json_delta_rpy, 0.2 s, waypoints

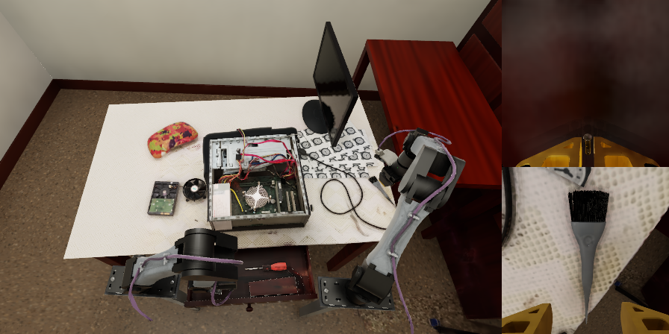R 417 -521 86, 2 -1 -100, 51 -86 2, 38. L 40 135 -44, 15 -1 -99, -16 -99 -1, 3. Camera -110 -12 1003, 52 3 -85, 5 -100 0

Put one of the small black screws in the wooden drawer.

{"right": {"position": {"x": -5.8, "y": -6.4, "z": -14.8}, "rotation": {"roll": 0.9, "pitch": 1.6, "yaw": -2.0}, "grip": 0.42}, "left": {"position": {"x": 3.0, "y": -3.7, "z": 0.0}, "rotation": {"roll": -0.2, "pitch": -1.0, "yaw": 0.1}, "grip": 0.00}}
